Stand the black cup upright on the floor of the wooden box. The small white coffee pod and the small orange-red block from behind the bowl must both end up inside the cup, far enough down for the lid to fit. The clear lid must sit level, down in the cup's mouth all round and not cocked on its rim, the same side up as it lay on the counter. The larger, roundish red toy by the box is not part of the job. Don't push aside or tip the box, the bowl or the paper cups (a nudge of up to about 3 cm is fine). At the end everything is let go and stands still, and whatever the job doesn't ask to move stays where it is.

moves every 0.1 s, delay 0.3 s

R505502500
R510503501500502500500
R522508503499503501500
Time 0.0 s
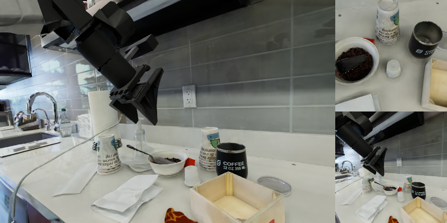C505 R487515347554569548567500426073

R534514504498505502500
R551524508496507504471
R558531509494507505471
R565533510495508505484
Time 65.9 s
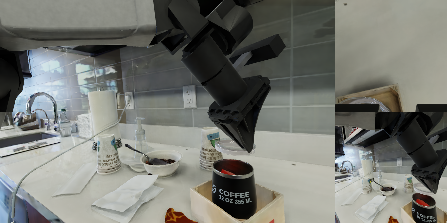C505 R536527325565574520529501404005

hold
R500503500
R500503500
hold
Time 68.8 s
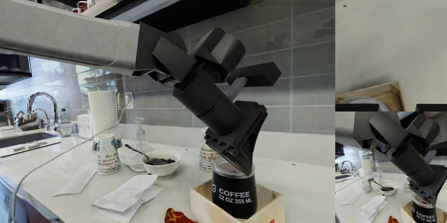C505 R535539324569568525528507404006

hold
hold
hold
R499494499500500498500
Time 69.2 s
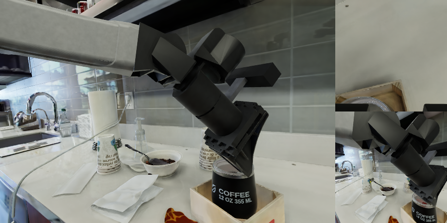C505 R535539324569567526528508404014

R498489499500500497500
R496476498501500494500
R494466497502500492500
R485461495499500497500
R477462494496500503500
R476462493493500507500
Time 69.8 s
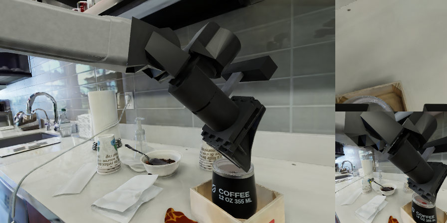C505 R534535324571565527529508405014

R479457494492499506500
R488463495492500503500
R497477499493499502500
R503494503494499502500
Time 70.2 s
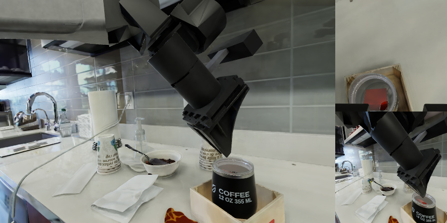C505 R523525320564573524527507404014

R507504504495498502500
R507505505496498501500
R507502505496498500500
R506501505497498499500
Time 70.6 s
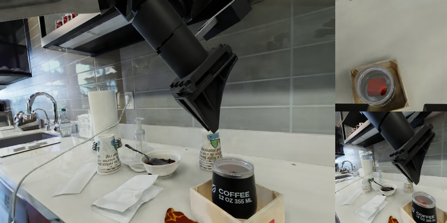C505 R519516318562575520526505404014

R506501505497498499500
R506502504497498500500
R505501502
R502501501
